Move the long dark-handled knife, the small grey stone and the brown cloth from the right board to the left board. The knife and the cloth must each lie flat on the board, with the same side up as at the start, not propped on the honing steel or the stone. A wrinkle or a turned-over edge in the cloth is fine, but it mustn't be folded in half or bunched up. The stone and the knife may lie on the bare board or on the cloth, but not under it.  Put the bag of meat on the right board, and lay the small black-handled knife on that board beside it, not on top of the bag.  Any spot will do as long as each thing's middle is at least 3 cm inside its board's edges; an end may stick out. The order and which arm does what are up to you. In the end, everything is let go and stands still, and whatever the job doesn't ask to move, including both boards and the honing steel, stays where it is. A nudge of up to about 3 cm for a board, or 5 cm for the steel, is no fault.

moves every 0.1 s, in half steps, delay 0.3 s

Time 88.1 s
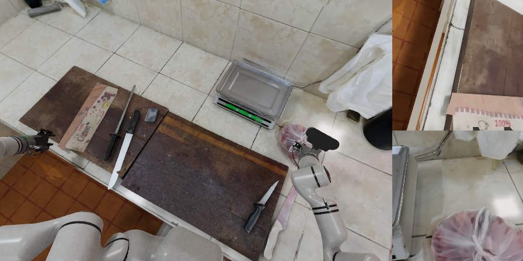C565 R615699327539573556582500443004e589640228 L358690330485588546524458588032e380608239

R512506538515498489509
R508508534513498490500
R517506539517500488500
R512510538516500487500
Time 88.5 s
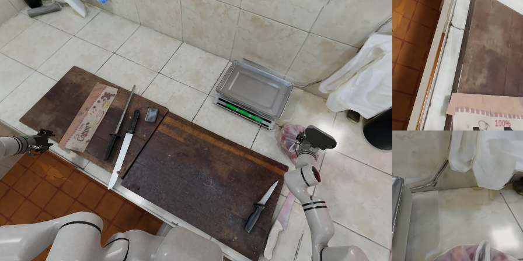C565 R621699337547559565581500441049e585644230 L358690330485588546524458588032e380608239

R500504524508498492500e485490520
R497508514502496495500
R500514511
R499522509
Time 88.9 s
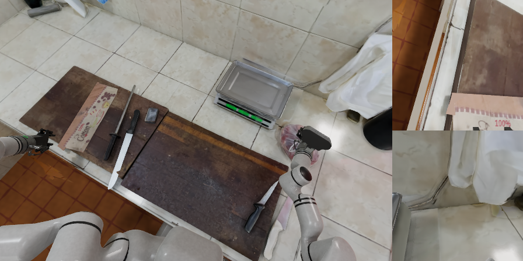C565 R625701343552549570580500440050e580646233 L358690330485588546524458588032e380608239

R494514511502498499500
R495512509
R497512508501498497500
R497512508
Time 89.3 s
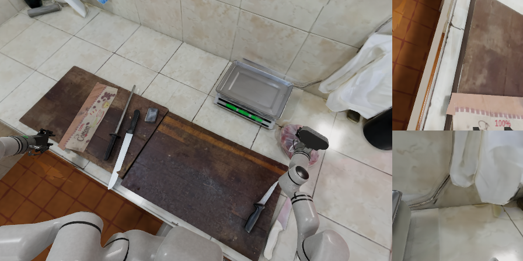C565 R626704345552547571581500441050e577646236 L358690330485588546524458588032e380608239

R495510509501498497500
R494508507
R492504506
R493502503
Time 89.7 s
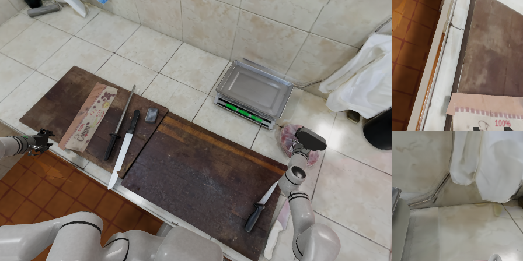C565 R626706346553546571580500441050e574645238 L358690330485588546524458588032e380608239

R493502503
R494502502
R496502502
R496502502
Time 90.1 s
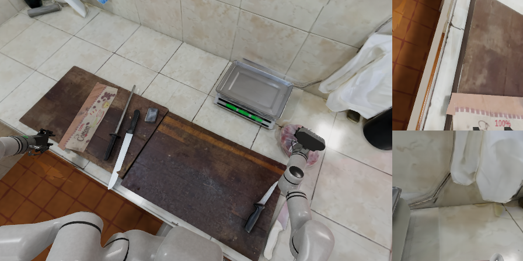C565 R626707346553545572581500441050e573646239 L358690330485588546524458588032e380608239

hold
hold
hold
R493500503500500500460
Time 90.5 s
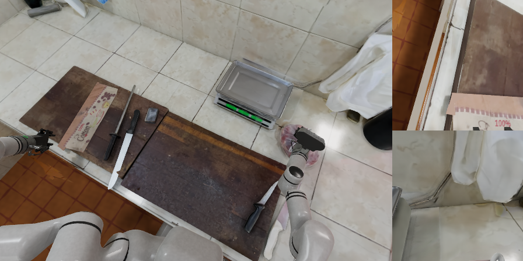C565 R626707346553545572581500441050e572646239 L358690330485588546524458588032e380608239

R492502506500500500460
R482504508501498502461
R477508508502498504478
R481508506501498502480
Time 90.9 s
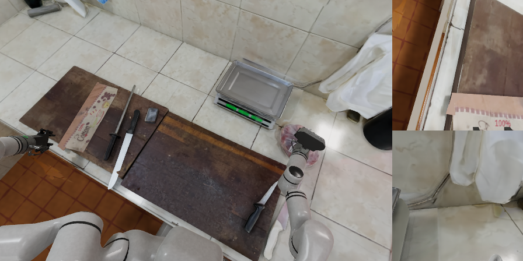C565 R627706346554545572580499440031e572646240 L358690330485588546524458588032e380608239

R481508506499498503481
R477508508499498503481e493488509
R476508506e495488509
R478508505
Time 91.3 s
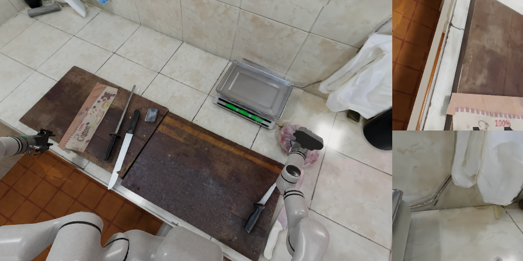C565 R625706347554544572580499440019e570645241 L358690330485588546524458588032e380608239

R483508505
R486508504
R486508504
R486508504
